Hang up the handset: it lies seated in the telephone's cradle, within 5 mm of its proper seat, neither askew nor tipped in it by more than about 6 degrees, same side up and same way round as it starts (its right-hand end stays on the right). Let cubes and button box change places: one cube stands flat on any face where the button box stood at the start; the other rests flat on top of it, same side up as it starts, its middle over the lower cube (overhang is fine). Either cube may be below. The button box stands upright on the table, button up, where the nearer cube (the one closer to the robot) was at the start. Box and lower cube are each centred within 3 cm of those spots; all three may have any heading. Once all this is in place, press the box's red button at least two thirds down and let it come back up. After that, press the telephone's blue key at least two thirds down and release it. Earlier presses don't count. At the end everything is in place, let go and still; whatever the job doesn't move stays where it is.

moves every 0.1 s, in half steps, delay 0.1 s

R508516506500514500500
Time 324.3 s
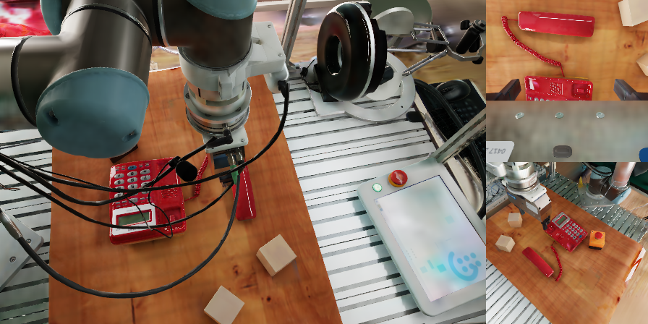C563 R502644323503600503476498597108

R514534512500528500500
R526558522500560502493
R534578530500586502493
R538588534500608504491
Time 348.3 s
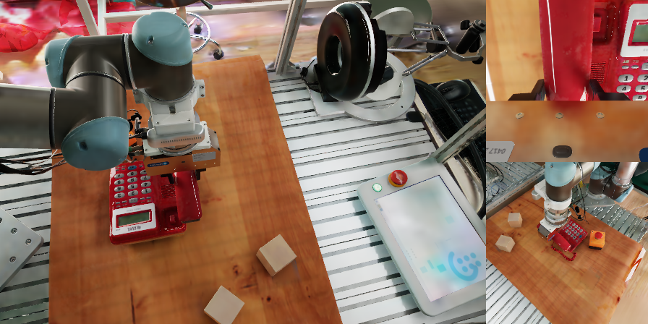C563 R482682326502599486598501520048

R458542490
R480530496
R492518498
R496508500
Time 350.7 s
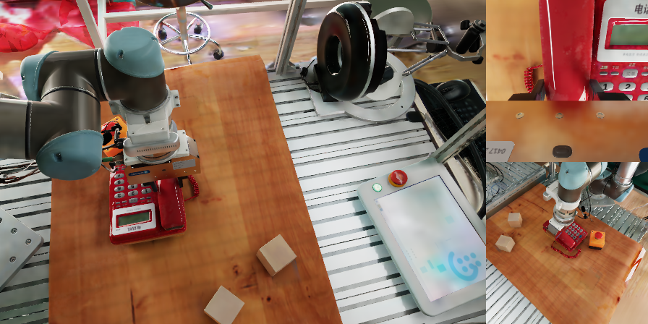C563 R474688324503599484598500522048

R500510500
R500510500
R500508500
R500508500
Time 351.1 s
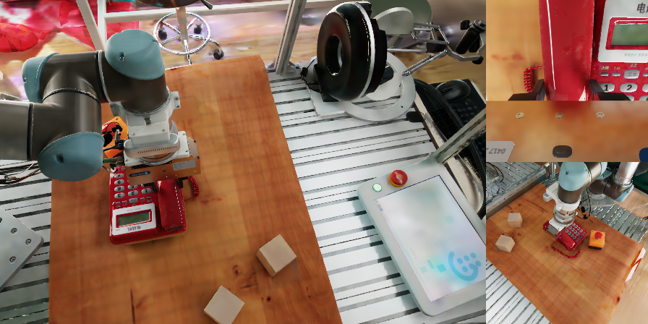C563 R474690324503599484598500522048

R500508500
R500508500
R500508500
R500508500
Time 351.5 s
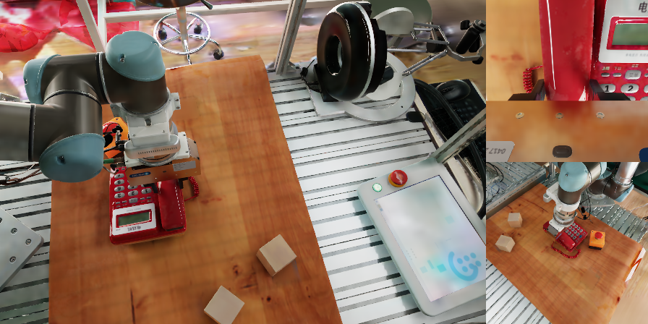C563 R474690324503599484598500522048

R500508500
R500506500
R500506500
R500506500
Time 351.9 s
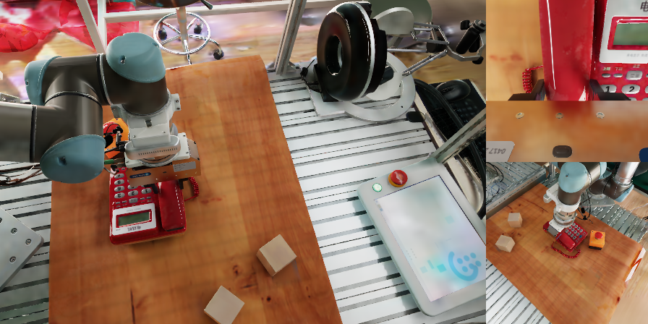C563 R474691324503599484598500522048

R500508500
R500508500
R500500500
hold
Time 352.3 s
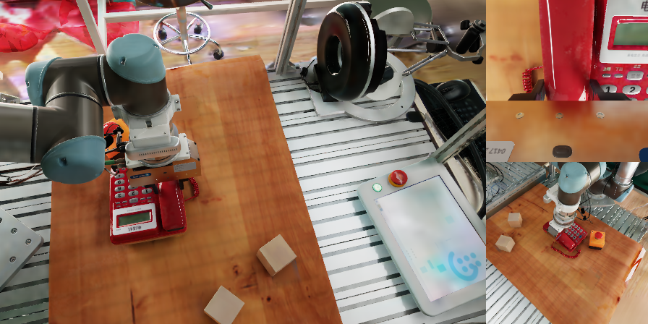C563 R474691324504599484598500522048

hold
R498496500
R498494500
R498494502
R498494502
R498494502
R498494502
R500496502
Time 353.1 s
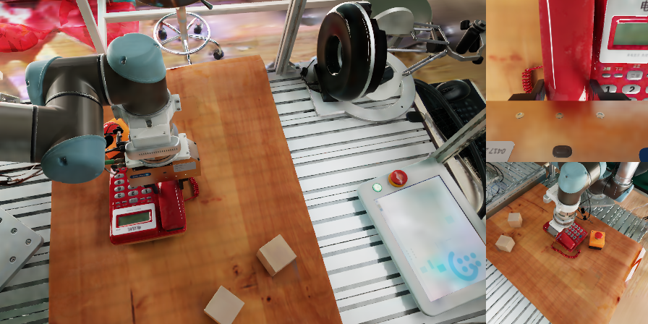C563 R474691324503599484598500522048

R500496502
hold
hold
hold
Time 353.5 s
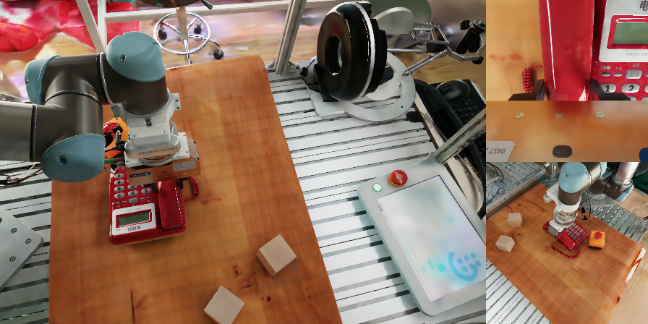C563 R474691324503599484598500522048

hold
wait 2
R500500500500500500521
R500500500500500500521
R500500500500500500519
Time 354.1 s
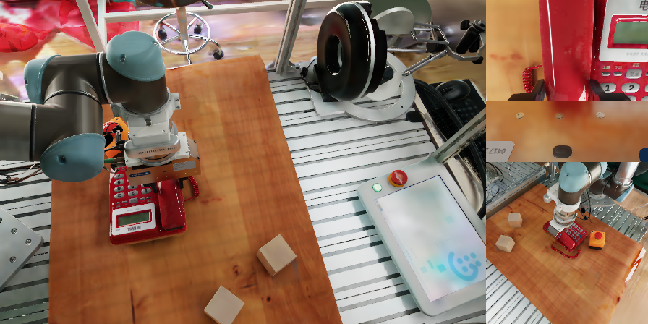C563 R474691324503599484598500522056

hold
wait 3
R500478500
R500458500
R506422486500496500500
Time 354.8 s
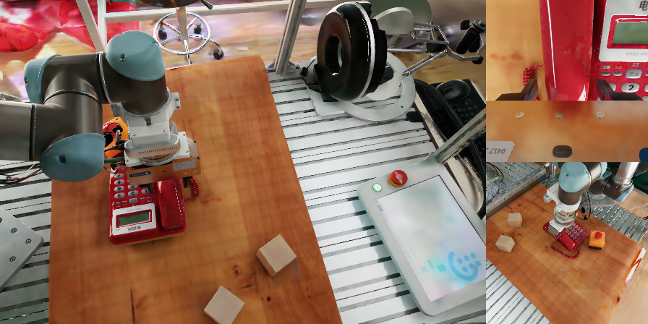C563 R474690324503599484598500522067

R514396472502494500500
R534406434504482502508
R553424400506470504508
R573460362508454506510
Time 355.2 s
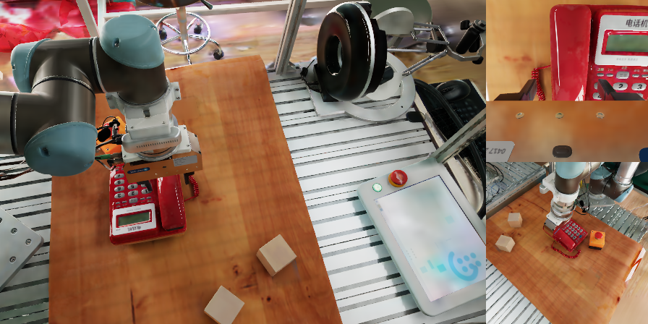C563 R476680321504599485597500525072

R587488333510440508506
R597510313514428510508
R605524303514422510506
R607532297516420510508
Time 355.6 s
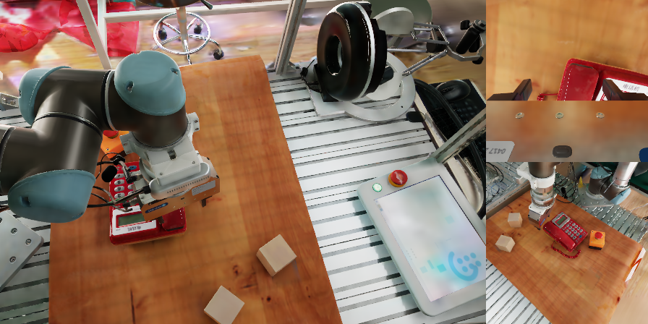C563 R486677303504599490588502547083

R609534295516420510505
R603538303514430508505
R597542313512440508500
R573548354508458506500
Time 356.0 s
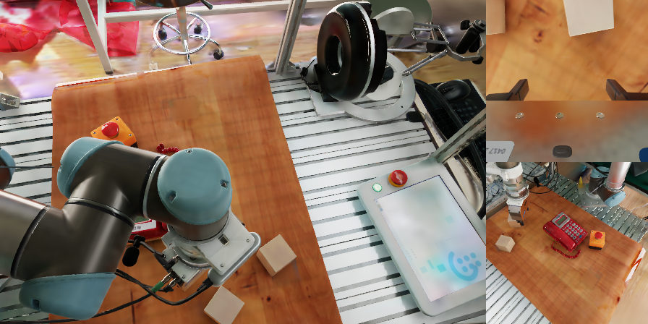C563 R499680279502600497569501573090

R553552390506472504500
R532542432504484502500
R520530460502492500500
R510518480
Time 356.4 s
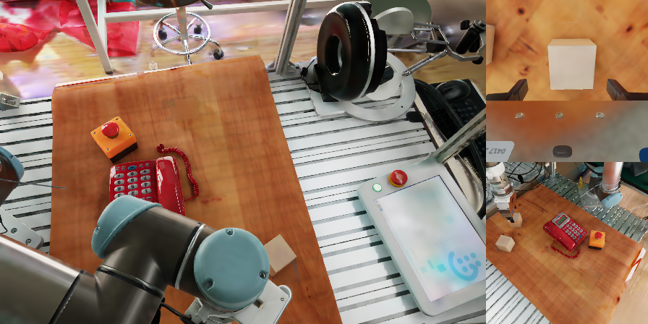C563 R507686264500600500558500582091

R506510490
R504506494
R502504496
R500504498
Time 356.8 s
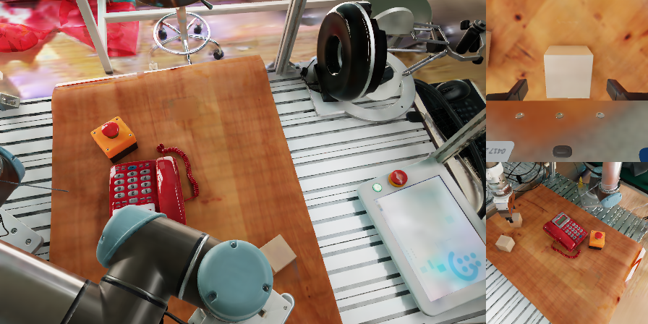C563 R508687262500600500557500582091

hold
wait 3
R498506500
R498512500
R500518500
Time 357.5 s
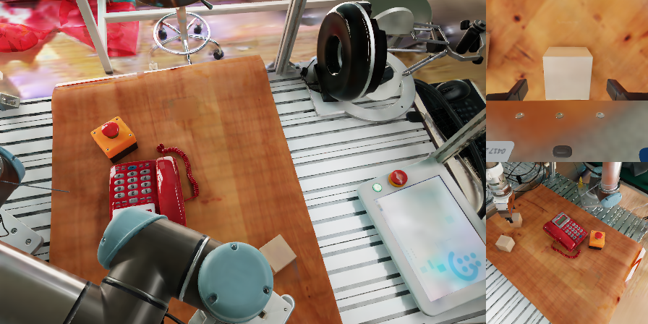C563 R508688262500600500557500582091

R500522500
R500526500
R500526500
R500532500
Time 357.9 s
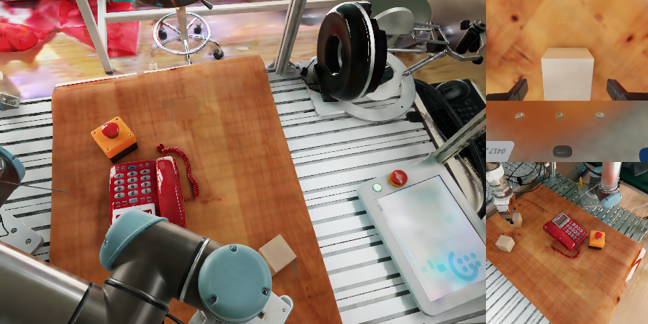C563 R508690262500600500557500582091

R500538500
R500544500
R500548500
R500538500500500500481
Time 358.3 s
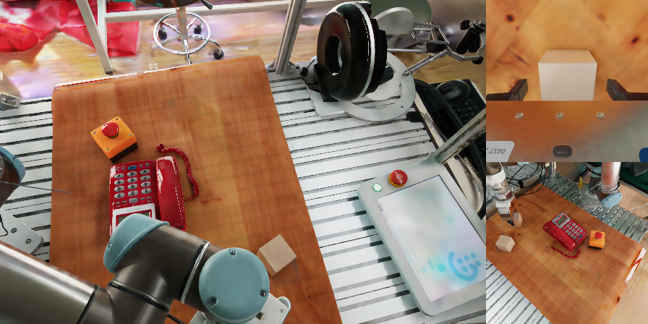C563 R508694262500600500557500582091

R500526500500500500481
R500514500500500500487
R500508500
hold
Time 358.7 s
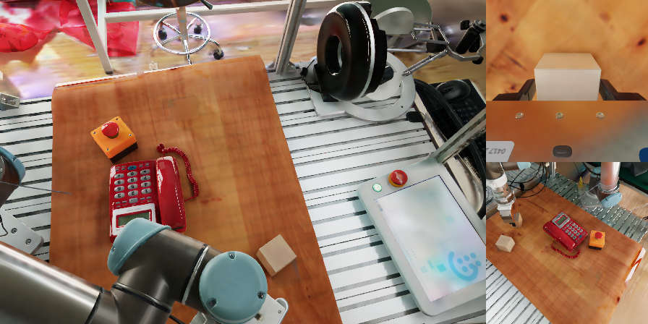C563 R508698262500600500557500582072

hold
hold
R500496500500500500460
R500496500500500500460
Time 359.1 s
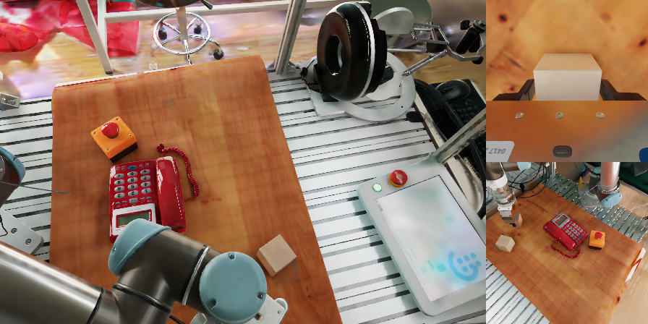C563 R508699262500600500557500582066

R500496500500500500460
R500496500500500500460
R500498500500500500460
R500498500500500500460
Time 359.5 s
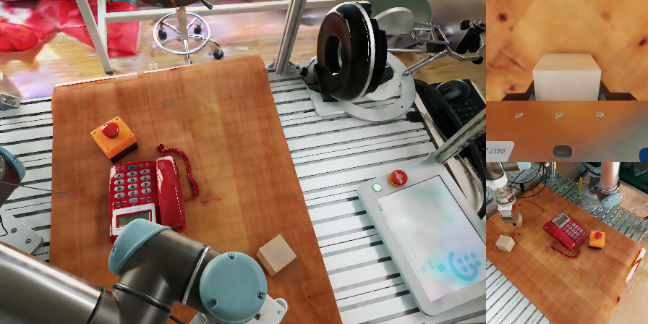C563 R507699262500600501557500582058

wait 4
R500480500
R500462500
R496424508
R492392518
R480372550500508500490
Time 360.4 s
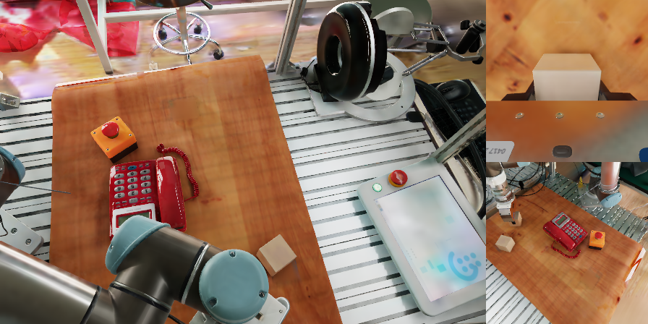C563 R507694262500600500557500582058

R468364582500514500490
R451380620500526500490
R439398650500534500490
R429428672500542500490
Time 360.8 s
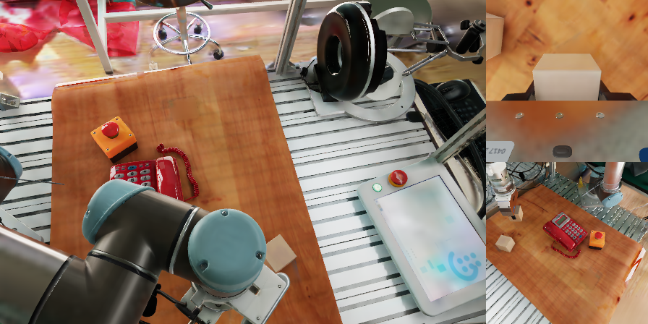C563 R504679271500600500561500579058

R421450688500550500490
R417472696500556502490
R415486701500560502490
R413494703500562502490
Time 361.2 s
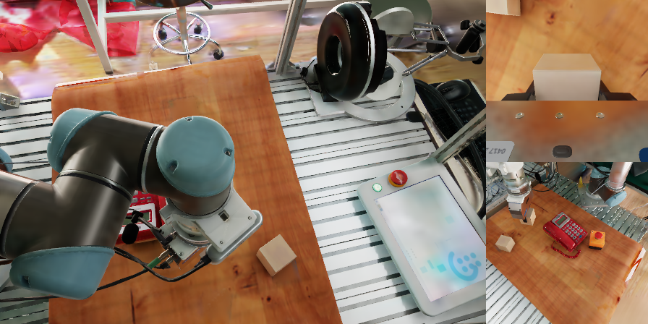C563 R496671293500600500576500565058

R413498703500564500490
R413500703500566500490
R413502703500566500490
R413502703500566500490
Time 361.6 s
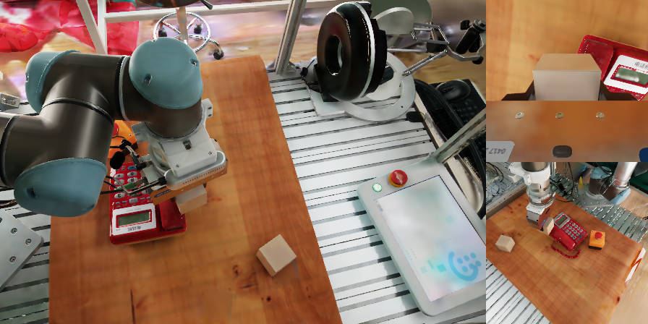C563 R486670317500600500590500543058

R413504703500564500490
R413512703500562500490
R415520701500558500490
R417544694500552500490
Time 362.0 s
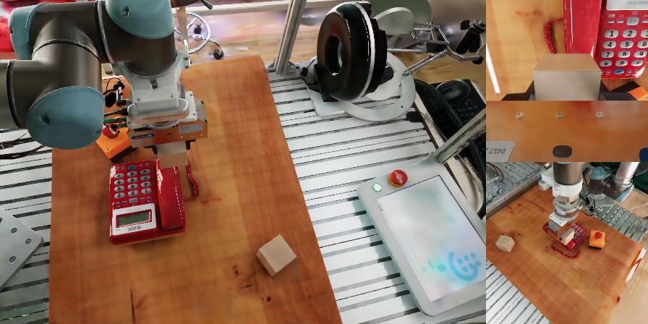C563 R476670342500600500599500517058

R421564688500548502490
R433594658500536500490
R443622632500526502490
R459632590500516500490
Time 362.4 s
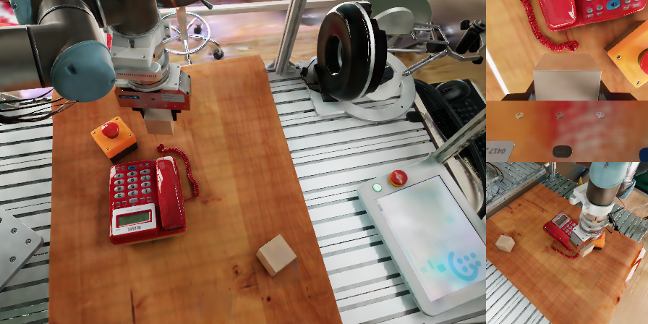C563 R467677364500600500600500497058

R472634558500508500490
R484612532
R490590516
R494560508
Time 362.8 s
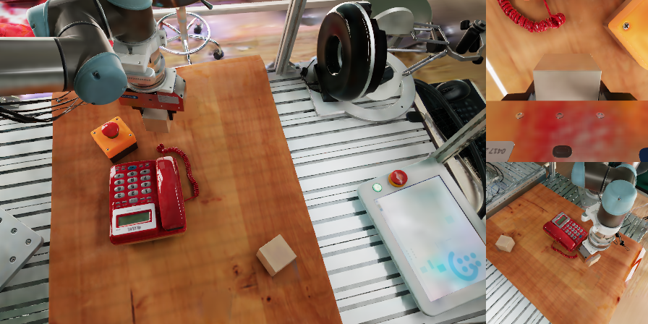C563 R463692373501600500600499492058

R496538504
R498522502
R498514500
R498510500
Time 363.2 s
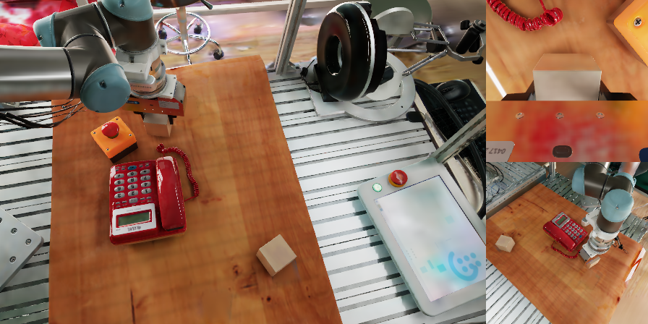C563 R462697374501600500600499492058

R498506500
hold
hold
hold
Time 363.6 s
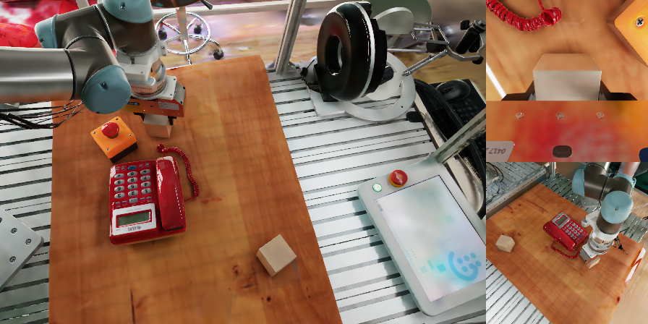C563 R462698374500600500600500492058

hold
hold
R500498498500500500526
R500498498500500500526
R500498498500500500523
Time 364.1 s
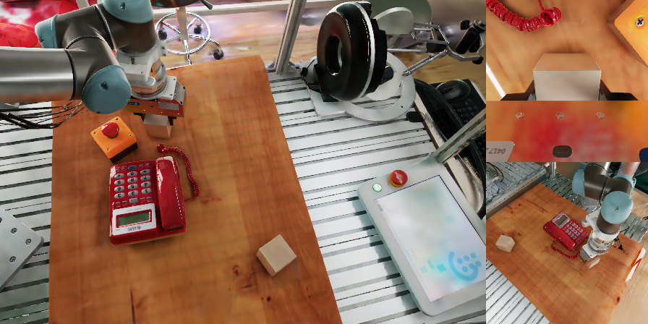C563 R462698374500600500600500492068

R500498500500500500505
hold
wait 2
R502478500
R500456500
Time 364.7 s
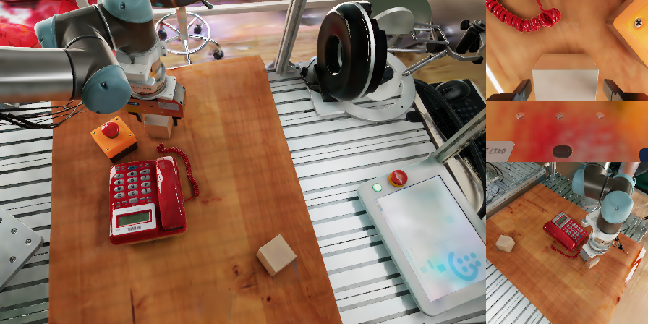C563 R462698373500600500600500492082

R490412494500492500509
R480372488500484500509
R454360470500450500513
R428360456500418500508
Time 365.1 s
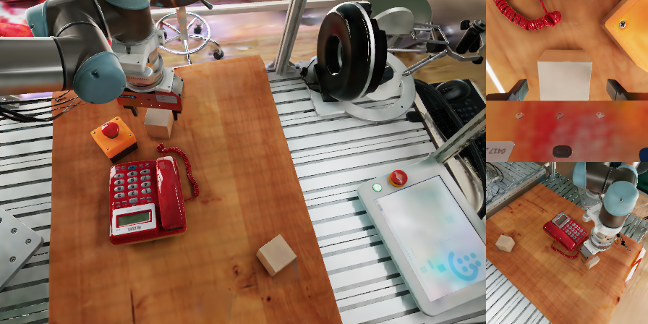C563 R461689373500600500600500495092

R400388439500390500511
R380418425500374500507
R376464423500386502506
R378504425500404502500
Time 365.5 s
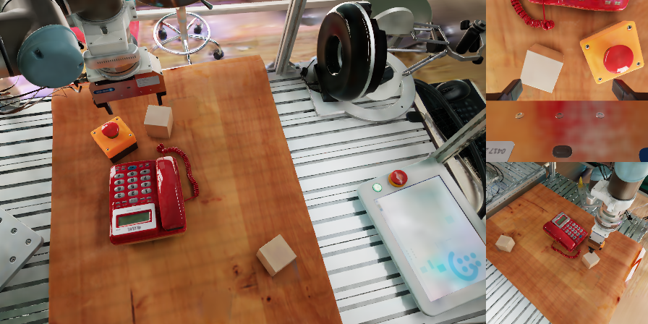C563 R451674366501600500594499535104

R408536443500436502500
R436558460500460500500
R462550478500480500500
R480538490500490500500
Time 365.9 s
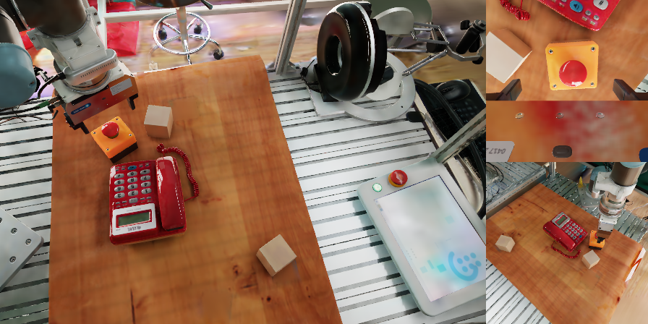C563 R439676359500600500578500563106

R490522496
R496512498
R498508498
R500506500
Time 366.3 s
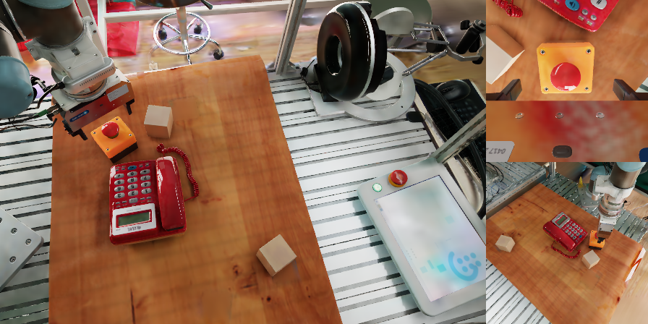C563 R437679358500600500576500565106

R500504500
hold
hold
hold
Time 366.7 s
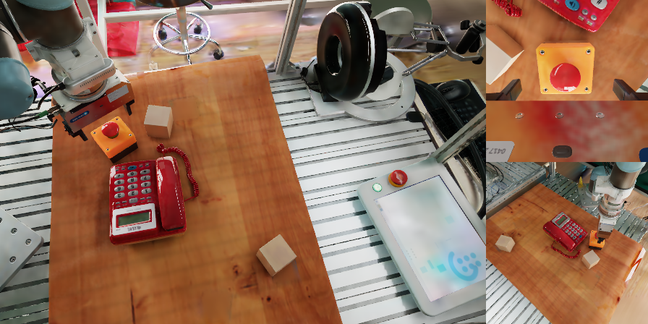C563 R437680358500600500576500565106

R500506500
R500512500
R500518500
R498520500500502500500
R498522500
R498524500
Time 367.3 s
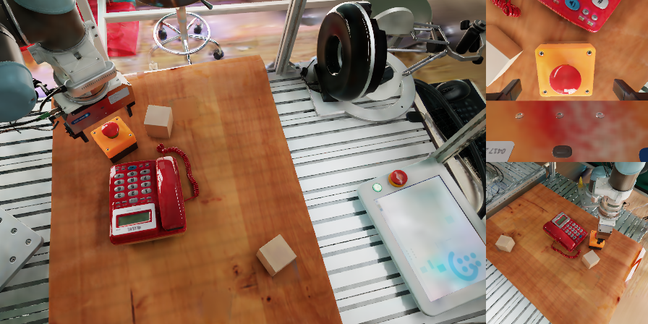C563 R437682358500600500576500565106

R500524500
R500524500
R500524500
R500524500
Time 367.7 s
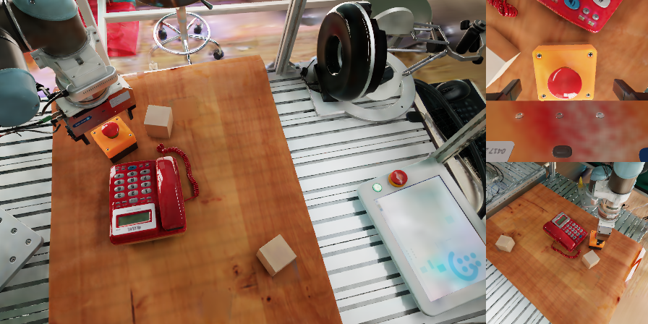C563 R437684358500600500576500565106

R500524500
R500524500
R500524500
R500524500
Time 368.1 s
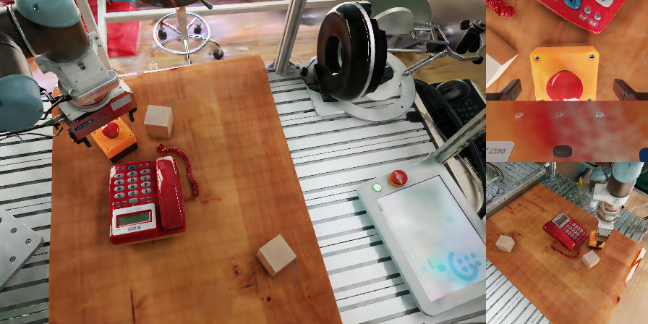C563 R437687358500600500576500565106

R500528500
R500530500
R500536500
R500540500
